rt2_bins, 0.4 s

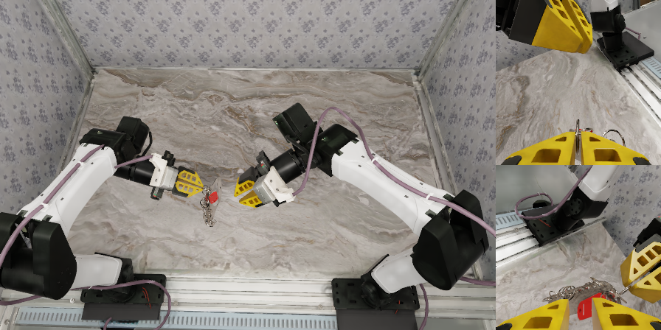R 145 16 253, -40 82 -40, 56 57 61, 14. L 173 106 237, -17 -95 -27, -93 25 -28, 1. Camera -163 -17 925, 50 3 -87, 3 -100 -1

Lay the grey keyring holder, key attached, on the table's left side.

0 128 128 127 128 129 128 217 165 150 124 138 144 181 255
